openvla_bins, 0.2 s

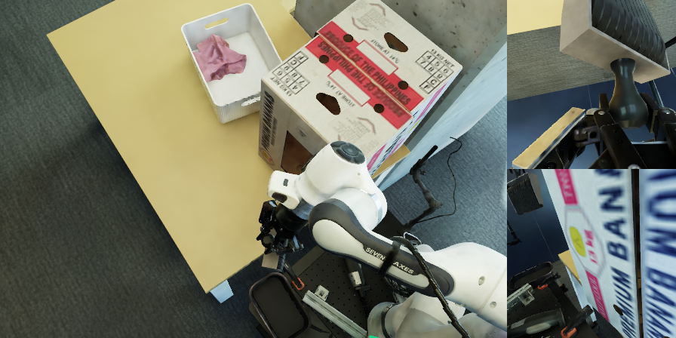R 30 179 1053, -44 62 65, 47 78 -42, 36. Camera 1509, 1 -36 -93

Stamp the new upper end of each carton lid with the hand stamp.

132 162 155 125 111 98 0
